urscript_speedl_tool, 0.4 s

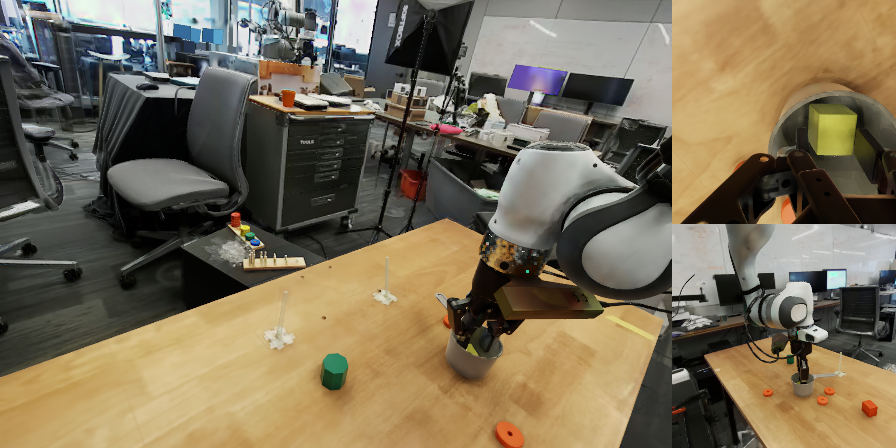R 292 409 428, 1 100 0, -99 1 -14, 40. Camera 456, 6 44 89, 99 -13 0

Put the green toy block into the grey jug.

speedl(in_tool([0.006, 0.094, -0.128, 0.01, -0.01, -0.02]), a=5)
rq_move(139)
